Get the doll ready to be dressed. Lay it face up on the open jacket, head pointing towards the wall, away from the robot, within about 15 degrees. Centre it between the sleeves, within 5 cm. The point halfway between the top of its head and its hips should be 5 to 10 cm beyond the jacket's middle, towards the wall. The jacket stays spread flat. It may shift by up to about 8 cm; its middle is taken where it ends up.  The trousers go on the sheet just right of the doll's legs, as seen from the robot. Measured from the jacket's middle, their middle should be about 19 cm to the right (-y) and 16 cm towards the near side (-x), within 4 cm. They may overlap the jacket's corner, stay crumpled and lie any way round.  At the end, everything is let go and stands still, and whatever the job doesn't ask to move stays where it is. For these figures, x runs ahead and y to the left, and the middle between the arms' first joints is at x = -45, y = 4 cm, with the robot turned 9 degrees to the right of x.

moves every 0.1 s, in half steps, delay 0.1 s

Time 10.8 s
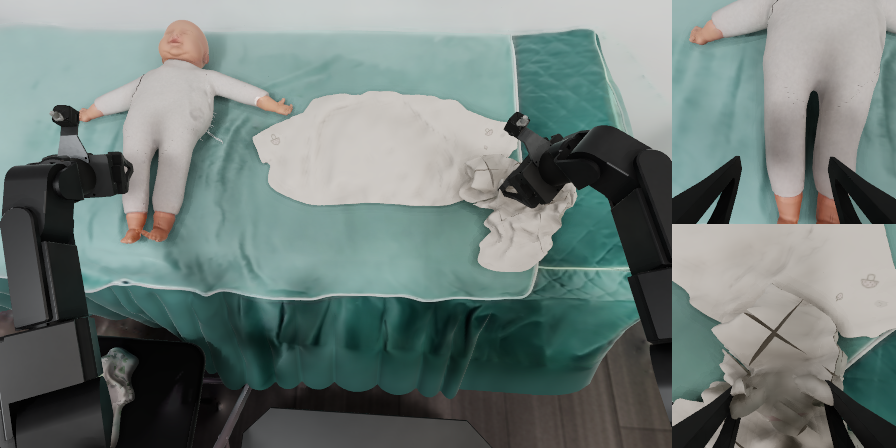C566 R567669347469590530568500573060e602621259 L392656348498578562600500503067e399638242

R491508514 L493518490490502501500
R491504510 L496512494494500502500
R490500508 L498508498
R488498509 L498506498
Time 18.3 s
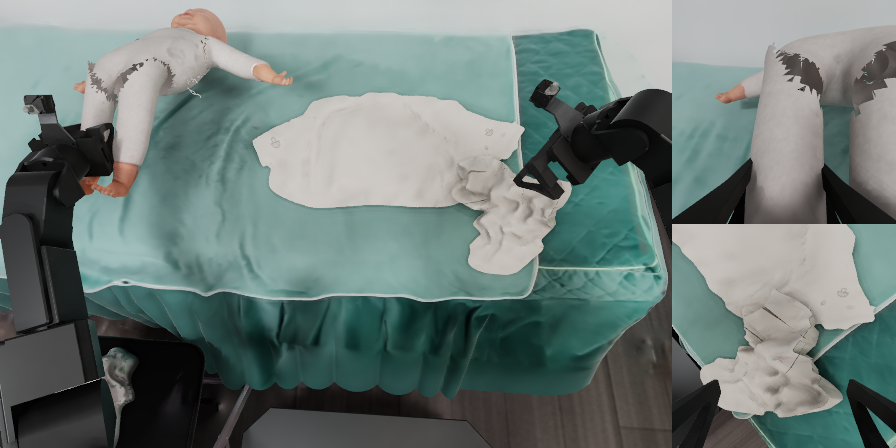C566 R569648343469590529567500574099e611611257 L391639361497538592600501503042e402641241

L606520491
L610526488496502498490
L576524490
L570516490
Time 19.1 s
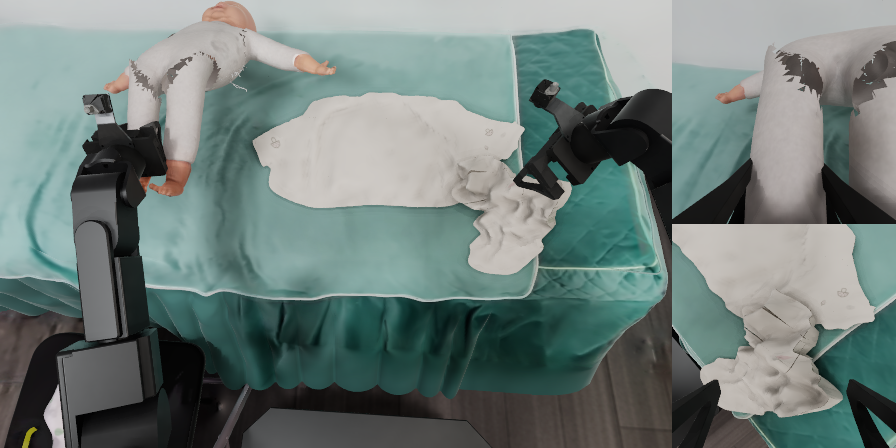C566 R569648343469590529567500574099e611611257 L415639359494538592600500506042e415649241

L581518486496500500490
L589516485496498500490
L584516490
L590516489498506498490
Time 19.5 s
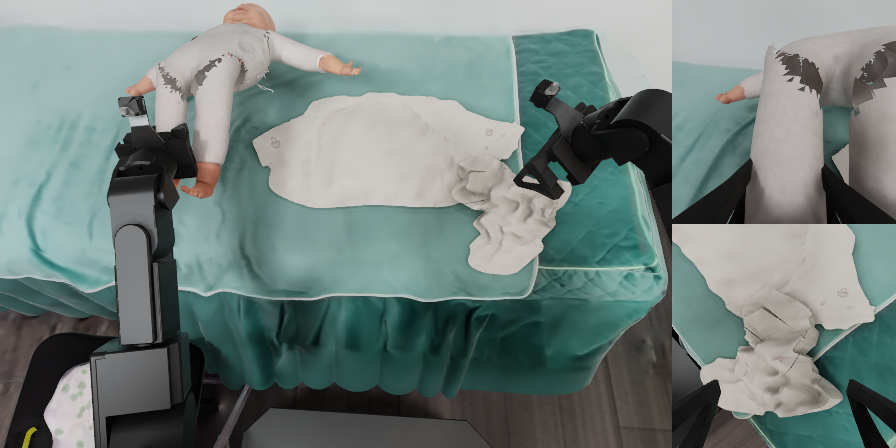C566 R569648343469590529567500574099e611611257 L428639358493538592600500507042e424652242

L587516486
L593516485498500500490
L585516488
L589514487
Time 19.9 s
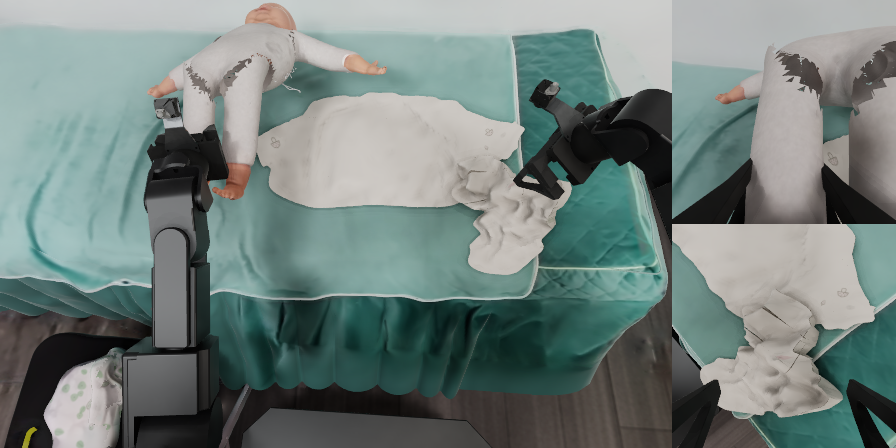C566 R569648343469590529567500574099e611611257 L438639356491538592600501509042e431654242

L585514486496500500490
L597512485
L589512487498506498490
L591510487498506498490
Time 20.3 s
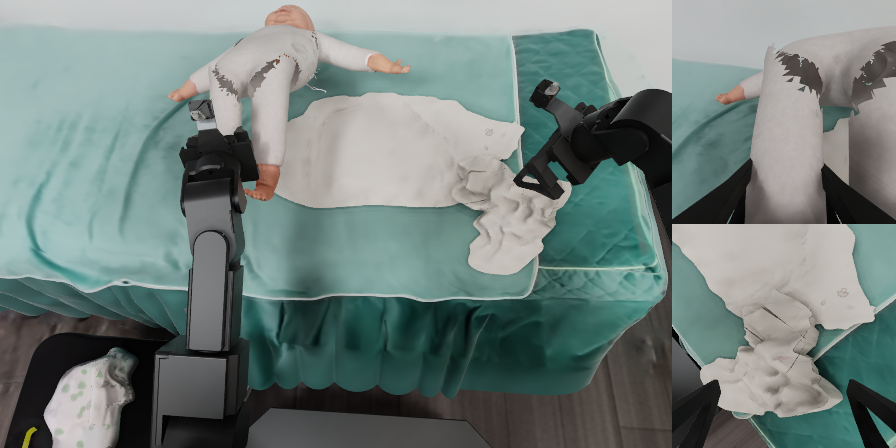C566 R569648343469590529567500574099e611611257 L449639355490539592599500511042e439655243

L585510484
L599512483498500498490e548504502
L591512485e526500503
L591512487496506504490
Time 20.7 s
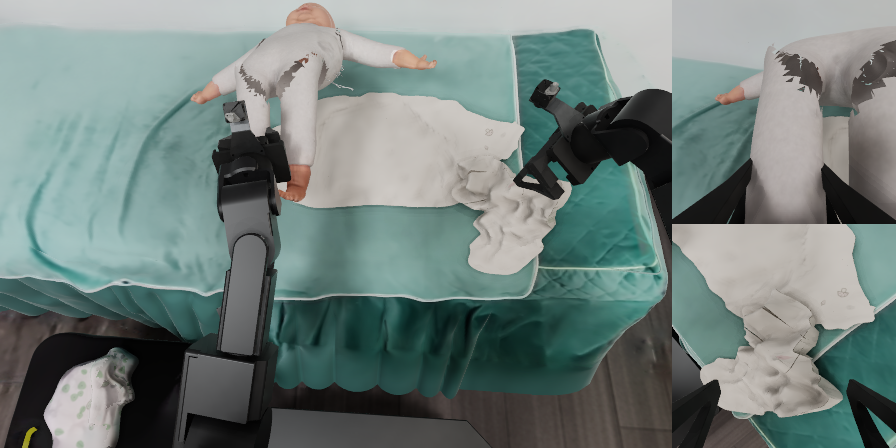C566 R569648343469590529567500574099e611611257 L463638354490538592599499511042e447656244

L587514488
L603514487
L596516491496506500490e527494513
L594512491496504498490e521490519
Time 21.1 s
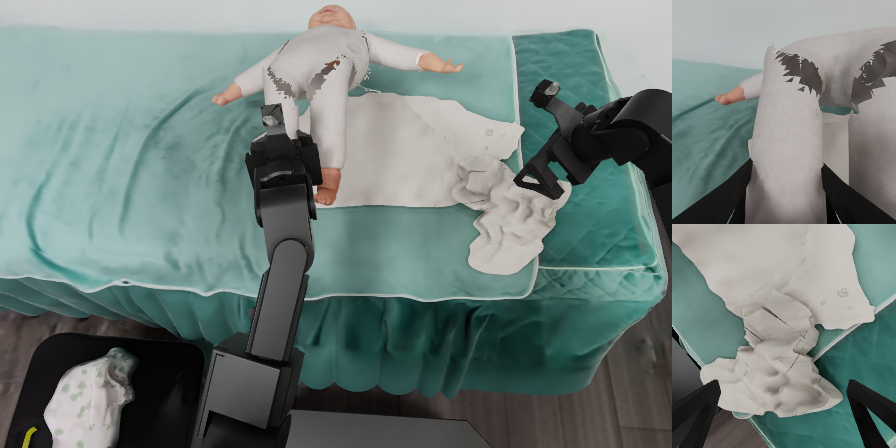C566 R569648343469590529567500574099e611611257 L475639351487538591599498514042e453655245

L586508494496504504490
L592504493
L586506492498504502490
L596510489e529484525
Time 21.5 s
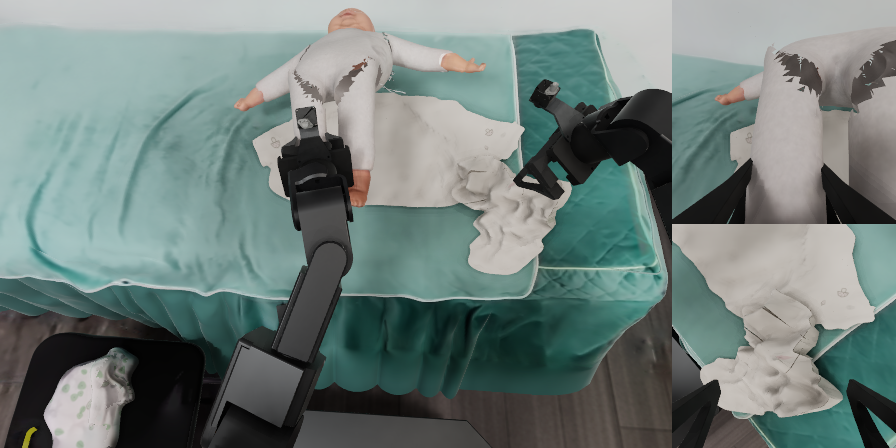C566 R569648343469590529567500574099e611611257 L483639351486539591599499516042e456654248

L594512489498502502490e526480531
Re500500500 L574508496498506506490e514482531
Re500500500 L544508496496504504490e503486522
L558512491
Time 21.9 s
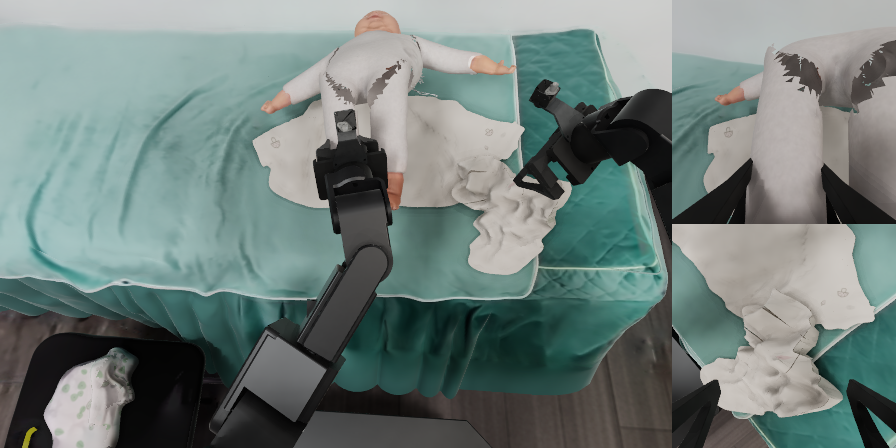C566 R569648343469590529567500574099e611611257 L495640350487540590599498516042e460651252

L550510493498502506490
L550538491494502504490e513490515
L553560487490504503490e509492514
L550568489488508507490
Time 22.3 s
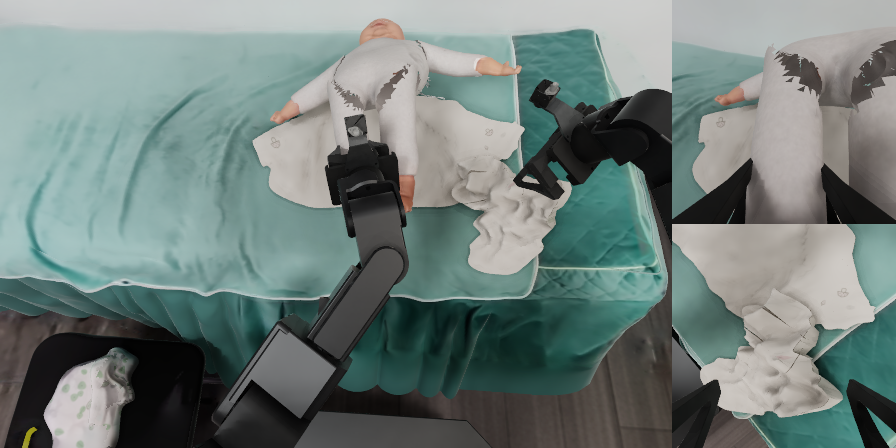C566 R569648343469590529567500574099e611611257 L499644349486542590598497517042e461650254

L527578487482502505490
L517592483474500501490
L519594481472502501490e498496506
L519594475470502502490e495494512
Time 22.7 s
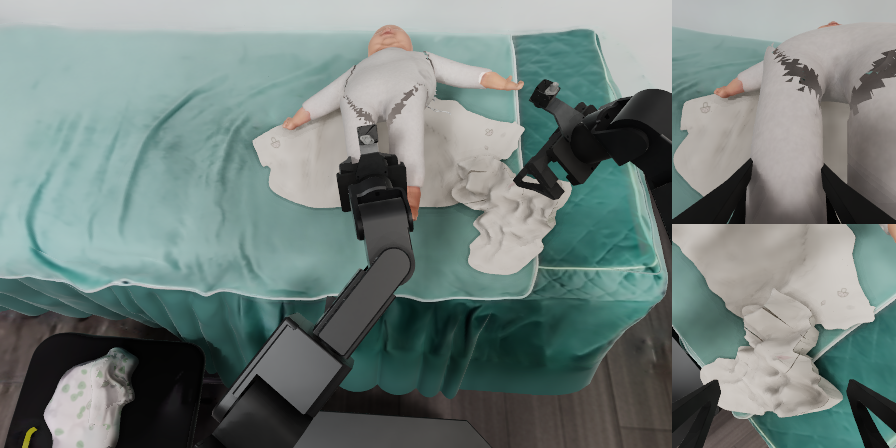C566 R569648343469590529567500574099e611611257 L502654349488550586599496516042e461649255

L515582479472506507490
L507574484474502505490
L505568484476500505490
L505566482478500505490e499494510
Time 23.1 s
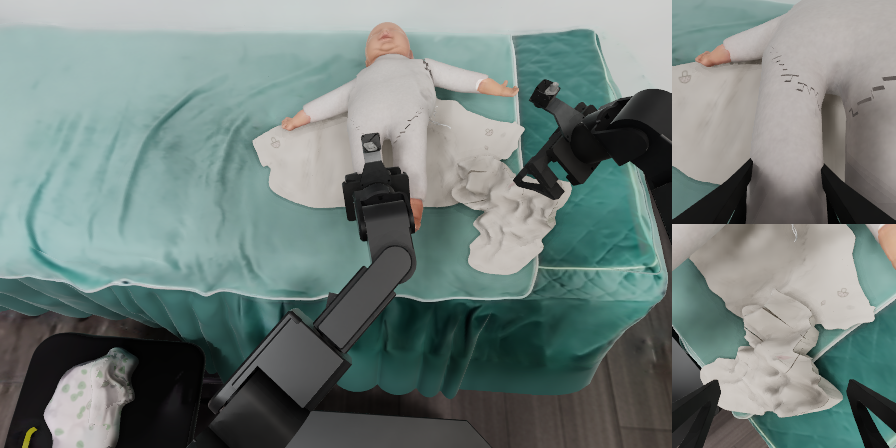C566 R569648343469590529567500574099e611611257 L504663347490561579599497514042e460648257

L505560482480500503490e497492512
L501552484484502509490
L501552482484502507490
L503556480482500507490
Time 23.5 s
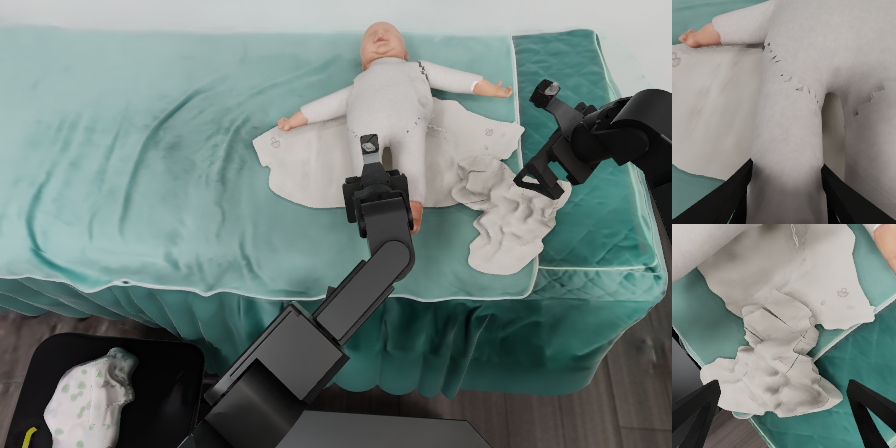C566 R569648343469590529567500574099e611611257 L504667347491566575599496515042e459646260

L501560480482500507490
L503564478480500505490e496494508
L503566472480500505490e494496506
L497558476485504513490
